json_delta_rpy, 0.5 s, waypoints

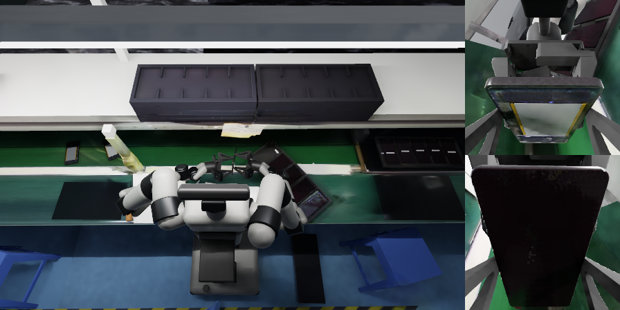R 353 -68 179, 27 96 -10, 56 -7 82, 77. L 324 -44 200, 22 -95 -22, -56 6 -82, 77. Camera -199 -39 1317, 46 -1 -89, -1 -100 1

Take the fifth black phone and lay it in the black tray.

{"right": {"position": {"x": -1.7, "y": -9.0, "z": 0.5}, "rotation": {"roll": -2.5, "pitch": 0.7, "yaw": -0.5}, "grip": 0.71}, "left": {"position": {"x": -1.7, "y": 6.4, "z": 1.4}, "rotation": {"roll": 0.6, "pitch": 0.0, "yaw": 0.0}, "grip": 1.00}}
